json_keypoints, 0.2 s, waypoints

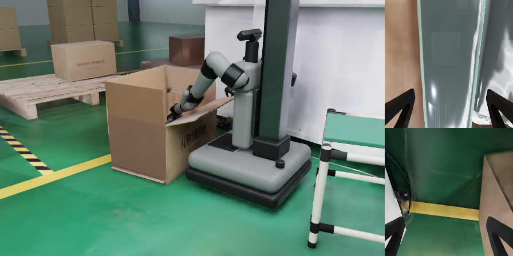R 288 -391 328, 23 -9 -97, 8 99 -7, 89. L 523 -38 74, 9 -13 -99, -97 -23 -6, 80. Camera -738 1470 894, 55 -76 -34, -81 -59 0
{"right": {"points": [260.2, -380.3, 444.1, 283.3, -445.3, 331.7, 292.2, -336.8, 323.8]}, "left": {"points": [512.1, -23.1, 192.8, 475.0, -50.1, 71.2, 571.9, -26.8, 77.5]}}

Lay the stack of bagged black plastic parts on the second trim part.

{"right": {"points": [260.2, -380.3, 444.0, 283.2, -445.1, 331.6, 292.3, -336.7, 323.8]}, "left": {"points": [513.4, -22.4, 193.7, 476.1, -48.9, 71.9, 573.6, -25.5, 78.4]}}
